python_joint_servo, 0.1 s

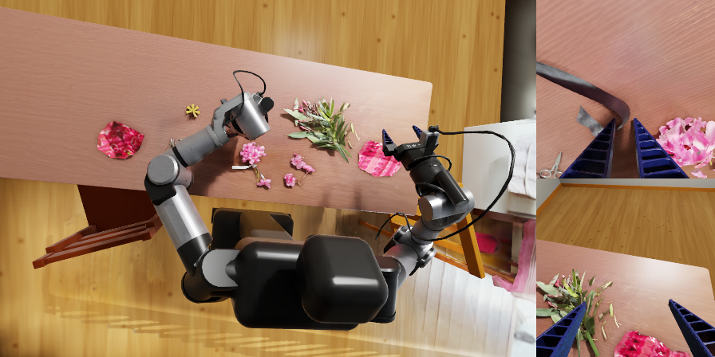R joints -18 -48 -29 -131 -60 91 -81, 438 -329 232, 78 19 -60, 24 -97 0, 103. L joints -64 46 -48 -90 69 97 63, 394 167 30, 0 0 -100, -42 -91 0, 25. Camera 276 234 1141, -4 -17 -98, 11 -98 16
right.servo_j([-0.308, -0.831, -0.498, -2.283, -1.039, 1.597, -1.420])
right.gripper.move(0.103)
left.servo_j([-1.111, 0.807, -0.845, -1.572, 1.212, 1.700, 1.094])
left.gripper.move(0.025)

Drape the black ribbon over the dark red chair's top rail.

left.servo_j([-1.148, 0.834, -0.930, -1.565, 1.256, 1.634, 1.081])
left.gripper.move(0.024)
